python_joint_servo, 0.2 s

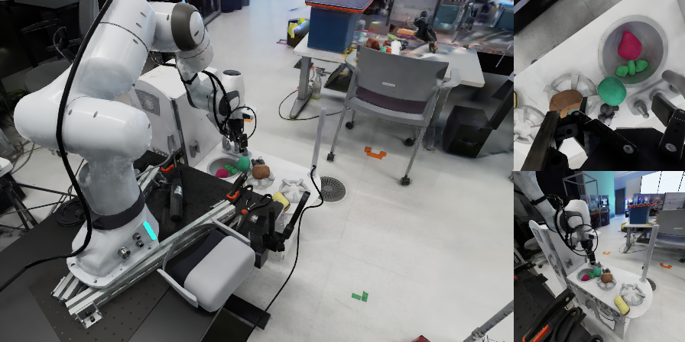R joints 17 61 -8 -96 14 157 30, 625 98 147, 0 0 -100, 49 87 0, 87. Camera -253 -527 984, 63 38 -67, 51 -86 0
arm.servo_j([0.291, 1.068, -0.132, -1.671, 0.244, 2.733, 0.521])
arm.gripper.move(0.087)

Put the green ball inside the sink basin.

arm.servo_j([0.279, 1.128, -0.134, -1.590, 0.247, 2.708, 0.528])
